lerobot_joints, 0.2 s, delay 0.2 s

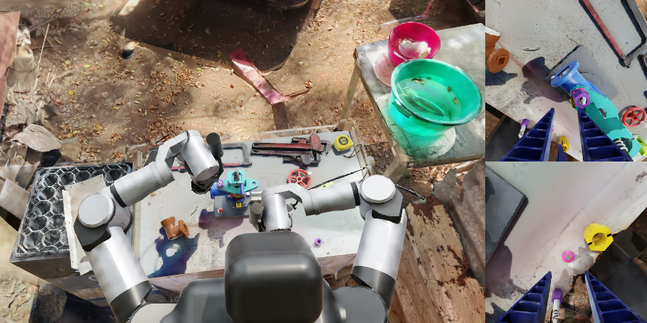R joints -87 -47 84 -119 -79 73 55, 259 -63 96, 1 0 -100, -78 -62 0, 44. L joints -89 53 -64 -94 88 89 -23, 422 108 225, 13 -1 -99, 76 -65 11, 32. Camera 18 17 1204, 44 -1 -90, -6 -100 -2
{"right_j1.pos": -86.7, "right_j2.pos": -46.9, "right_j3.pos": 84.4, "right_j4.pos": -119.2, "right_j5.pos": -79.0, "right_j6.pos": 73.0, "right_j7.pos": 55.3, "right_grip.pos": 42, "left_j1.pos": -89.5, "left_j2.pos": 53.3, "left_j3.pos": -63.8, "left_j4.pos": -94.3, "left_j5.pos": 88.2, "left_j6.pos": 89.1, "left_j7.pos": -22.9, "left_grip.pos": 31}

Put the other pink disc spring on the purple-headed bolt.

{"right_j1.pos": -81.2, "right_j2.pos": -40.2, "right_j3.pos": 86.2, "right_j4.pos": -115.8, "right_j5.pos": -71.6, "right_j6.pos": 72.7, "right_j7.pos": 58.9, "right_grip.pos": 41, "left_j1.pos": -86.8, "left_j2.pos": 64.1, "left_j3.pos": -64.3, "left_j4.pos": -112.8, "left_j5.pos": 83.7, "left_j6.pos": 82.6, "left_j7.pos": -25.2, "left_grip.pos": 30}
